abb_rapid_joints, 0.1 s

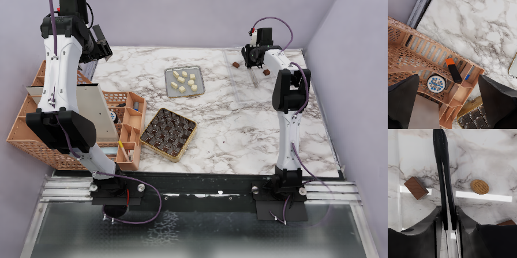R joints 5 142 121 -23 -4 -4, 628 -250 46, 71 13 -69, 16 -99 -1, 16. L joints 4 94 110 -68 -16 -20, 373 377 293, 55 33 -77, 52 -86 0, 86. Camera -189 15 839, 48 1 -88, 2 -100 0
T_ROB_R: MoveAbsJ [4.6,142.4,121.4,-22.9,-4.4,-3.6], vmax, fine, tool0;
T_ROB_R: g_MoveTo 16.4;
T_ROB_L: MoveAbsJ [4.2,94.4,109.8,-68.0,-16.0,-20.2], vmax, fine, tool0;
T_ROB_L: g_MoveTo 85.9;

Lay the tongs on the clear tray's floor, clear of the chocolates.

T_ROB_R: MoveAbsJ [5.2,144.9,122.4,-21.5,-2.8,-3.4], vmax, fine, tool0;
T_ROB_R: g_MoveTo 15.2;
T_ROB_L: g_MoveTo 85.8;
